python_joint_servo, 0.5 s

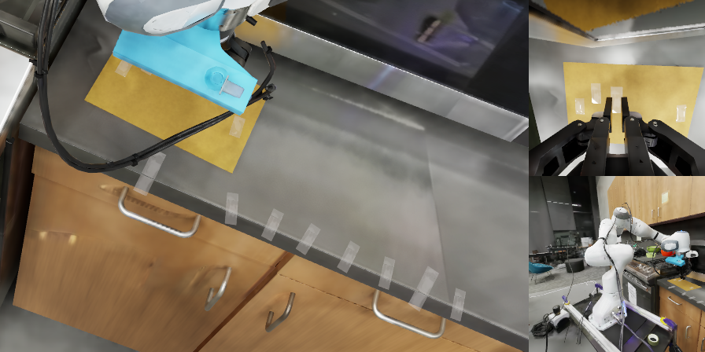R joints 50 49 -75 -127 71 129 -42, 517 -224 193, 15 -4 -99, -46 -89 -3, 13. Camera 3 2 1008, 39 -33 -86, -13 -95 30
arm.servo_j([0.871, 0.850, -1.313, -2.217, 1.239, 2.254, -0.731])
arm.gripper.move(0.013)

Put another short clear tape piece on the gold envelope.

arm.servo_j([0.845, 0.891, -1.265, -2.201, 1.257, 2.273, -0.703])
arm.gripper.move(0.000)
